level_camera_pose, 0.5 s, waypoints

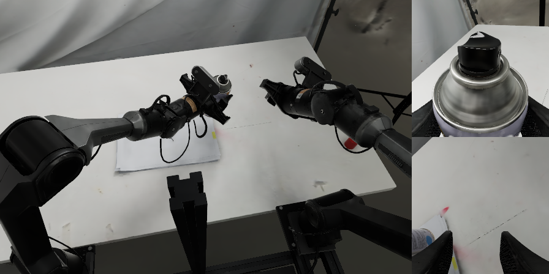R 187 521 452, -20 72 67, 84 47 -25, 40. L 41 534 498, 60 34 73, 68 26 -68, 60. Camera 717, 0 84 54, 100 0 0
R547630363480572567584547475040 L510634375560534573568526432060

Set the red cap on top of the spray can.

R579642362509584553587520454051 L529649372568532566569501428018
